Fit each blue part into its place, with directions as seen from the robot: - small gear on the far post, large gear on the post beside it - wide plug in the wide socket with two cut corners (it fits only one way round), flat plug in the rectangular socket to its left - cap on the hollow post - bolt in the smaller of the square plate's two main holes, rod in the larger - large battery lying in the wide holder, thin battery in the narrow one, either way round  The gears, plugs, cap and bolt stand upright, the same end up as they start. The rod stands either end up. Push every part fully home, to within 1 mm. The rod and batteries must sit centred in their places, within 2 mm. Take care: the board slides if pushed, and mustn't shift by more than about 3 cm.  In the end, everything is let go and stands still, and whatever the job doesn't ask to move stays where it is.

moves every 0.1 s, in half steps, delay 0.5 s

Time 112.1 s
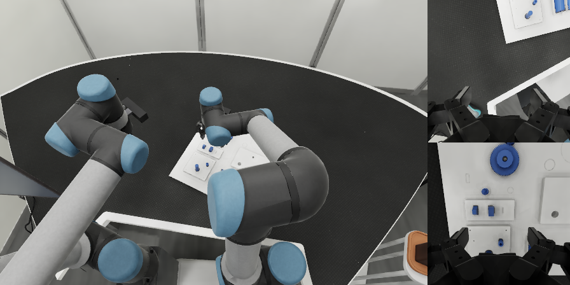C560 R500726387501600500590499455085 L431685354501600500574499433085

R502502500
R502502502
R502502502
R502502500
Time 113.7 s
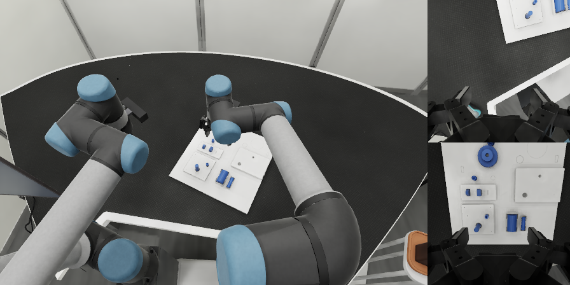C560 R504709377501600500589500455085 L431685354501600500574499433085

done
